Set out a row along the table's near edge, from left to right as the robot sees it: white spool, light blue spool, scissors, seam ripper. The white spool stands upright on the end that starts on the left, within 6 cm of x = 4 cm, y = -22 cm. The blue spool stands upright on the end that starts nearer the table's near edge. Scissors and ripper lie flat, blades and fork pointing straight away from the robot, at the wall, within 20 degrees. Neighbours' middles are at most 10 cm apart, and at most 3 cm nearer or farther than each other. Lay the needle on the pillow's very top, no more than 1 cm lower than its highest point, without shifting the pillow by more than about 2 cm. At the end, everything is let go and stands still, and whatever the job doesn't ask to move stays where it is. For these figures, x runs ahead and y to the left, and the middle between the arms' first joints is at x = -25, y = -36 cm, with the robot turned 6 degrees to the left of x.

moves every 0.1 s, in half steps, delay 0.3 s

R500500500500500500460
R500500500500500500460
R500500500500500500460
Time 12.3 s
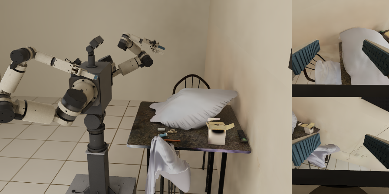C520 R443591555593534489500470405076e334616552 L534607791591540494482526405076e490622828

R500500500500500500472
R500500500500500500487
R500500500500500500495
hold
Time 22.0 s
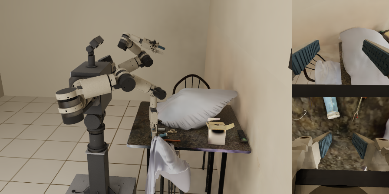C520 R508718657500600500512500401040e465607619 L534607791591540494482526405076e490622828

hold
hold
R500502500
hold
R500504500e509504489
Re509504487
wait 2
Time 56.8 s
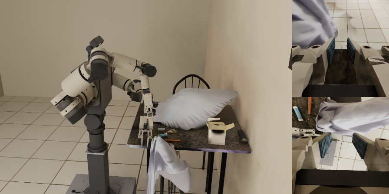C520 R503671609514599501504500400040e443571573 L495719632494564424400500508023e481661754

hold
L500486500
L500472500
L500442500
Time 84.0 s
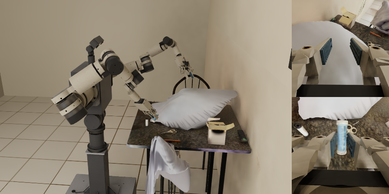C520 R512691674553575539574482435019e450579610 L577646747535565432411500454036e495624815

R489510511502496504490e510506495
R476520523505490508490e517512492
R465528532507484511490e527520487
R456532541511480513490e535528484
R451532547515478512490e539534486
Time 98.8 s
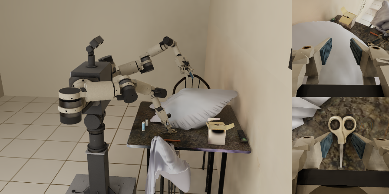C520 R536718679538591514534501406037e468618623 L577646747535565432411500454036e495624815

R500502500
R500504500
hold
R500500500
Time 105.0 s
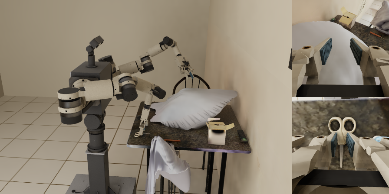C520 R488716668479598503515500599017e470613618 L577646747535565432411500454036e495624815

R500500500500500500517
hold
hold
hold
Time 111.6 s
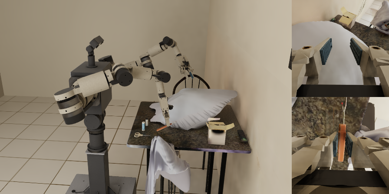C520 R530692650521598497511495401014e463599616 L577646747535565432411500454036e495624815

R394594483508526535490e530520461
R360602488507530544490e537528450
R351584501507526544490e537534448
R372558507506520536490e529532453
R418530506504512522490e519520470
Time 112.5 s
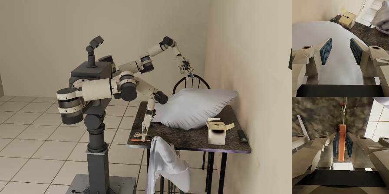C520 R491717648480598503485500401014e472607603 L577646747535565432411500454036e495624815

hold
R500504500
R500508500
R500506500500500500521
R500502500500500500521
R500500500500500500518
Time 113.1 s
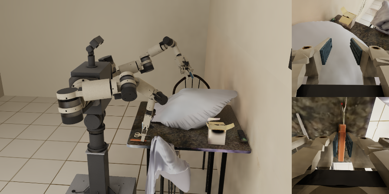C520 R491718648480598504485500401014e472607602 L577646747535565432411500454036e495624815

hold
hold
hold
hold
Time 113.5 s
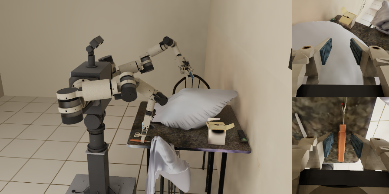C520 R491718648480598504485500401033e472607602 L577646747535565432411500454036e495624815

R500480500
R500460500
R502434500
R502412500
R502446500
R502488502
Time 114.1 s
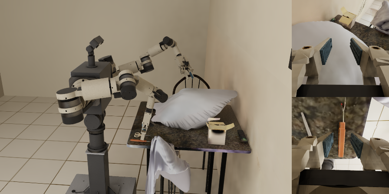C520 R491712648480598503485500401033e471604602 L577646747535565432411500454036e495624815

hold
hold
hold
hold
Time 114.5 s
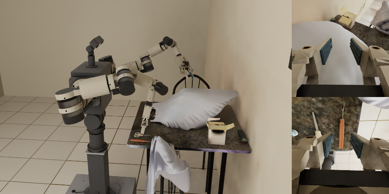C520 R491703648480598503485500401033e469599601 L577646747535565432411500454036e495624815

hold
hold
hold
hold
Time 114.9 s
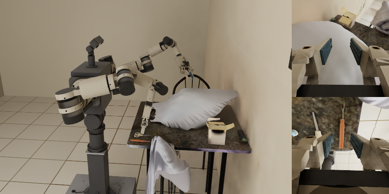C520 R491703648480598503485500401033e469599601 L577646747535565432411500454036e495624815

hold
hold
hold
hold
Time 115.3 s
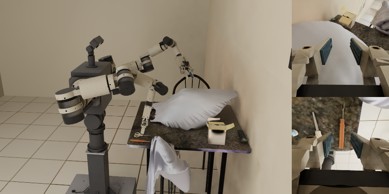C520 R491703648480598503485500401033e469599601 L577646747535565432411500454036e495624815

hold
hold
hold
hold
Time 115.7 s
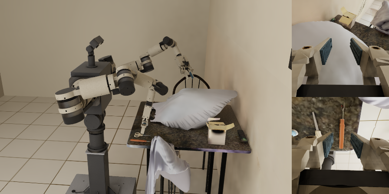C520 R491703648480598503485500401033e469599601 L577646747535565432411500454036e495624815

done
